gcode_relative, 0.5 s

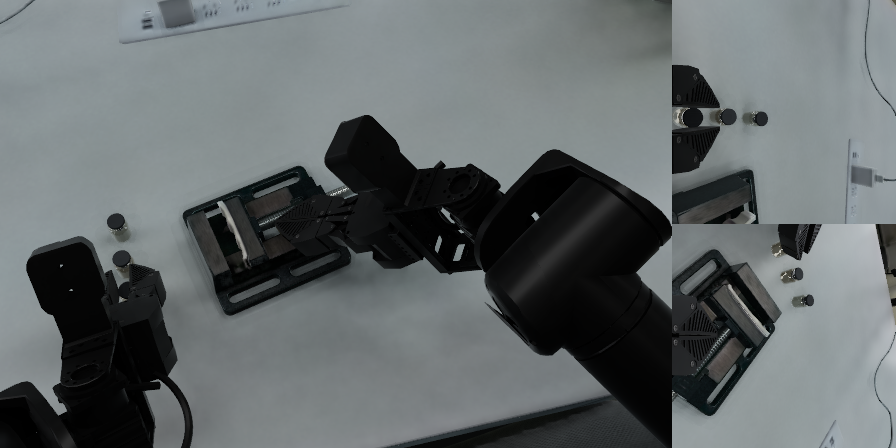R 541 -16 45, 42 61 -67, 83 -56 0, 0. L 512 163 52, 72 8 -69, 10 -99 0, 18. Camera 155 24 780, 46 -10 -88, -22 -98 0

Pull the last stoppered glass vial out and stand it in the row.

T2 G91 G1 X0.2 Y0.8 Z-4.9 A0.0 B0.0 C0.0 S0.0
